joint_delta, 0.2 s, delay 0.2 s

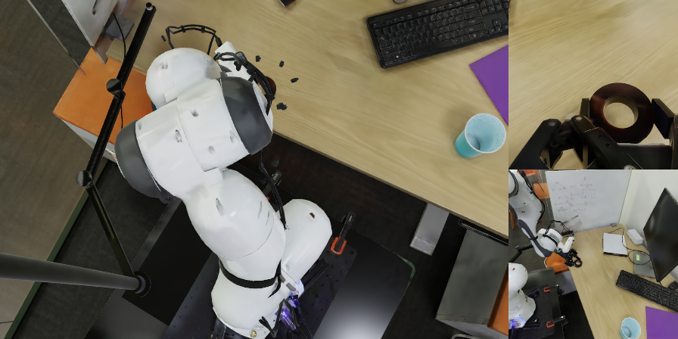R joints 78 23 -30 -146 -82 145 -23, 227 -384 825, -36 -64 -68, -87 50 -1, 66. Camera -2 66 2156, 11 -19 -98, -87 -49 0

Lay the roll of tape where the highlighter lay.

R464562477528502495539460
